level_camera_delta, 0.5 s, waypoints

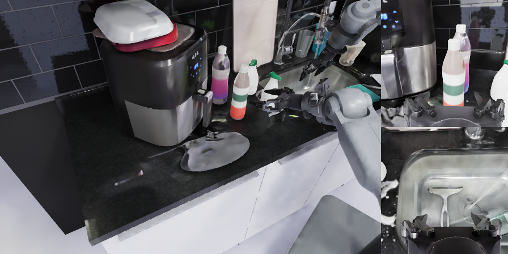R 497 591 934, -16 94 30, 89 0 46, 88. L 229 524 711, -65 35 68, 72 0 69, 89. Camera 842, -1 68 73, 100 2 0

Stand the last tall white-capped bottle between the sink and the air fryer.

R500501500499500499501 L521491485500500499501
